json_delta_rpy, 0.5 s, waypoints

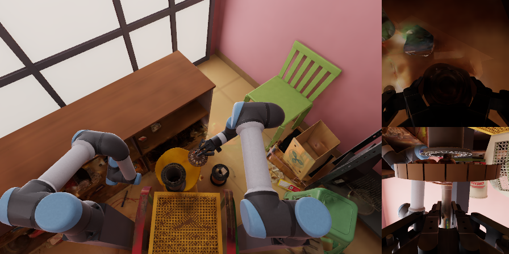R 445 -60 326, -57 82 0, -82 -57 1, 15. L 543 577 52, 50 40 -77, 61 -79 -1, 65. Camera -123 -17 1588, 51 1 -86, 2 -100 0

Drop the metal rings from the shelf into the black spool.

{"right": {"position": {"x": 0.0, "y": 0.0, "z": -0.1}, "grip": 0.00}, "left": {"position": {"x": -90.7, "y": -77.6, "z": 41.4}, "rotation": {"roll": -12.8, "pitch": -2.9, "yaw": -31.0}, "grip": 0.30}}
